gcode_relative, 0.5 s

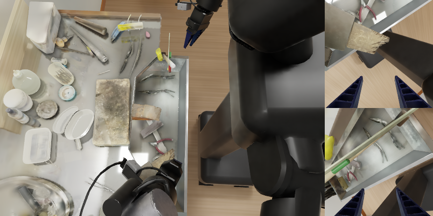R 159 -300 -5, 39 42 -82, -53 -63 -57, 49. L 209 209 100, -19 -41 -89, -38 -80 45, 51. Camera 238 252 780, 2 -33 -94, -100 -5 0

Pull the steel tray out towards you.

T1 G91 G1 X-13.9 Y19.7 Z-83.9 A4.1 B13.5 C-22.2 S43.1
T2 G91 G1 X0.1 Y0.2 Z0.2 A0.1 B0.1 C0.0 S50.1
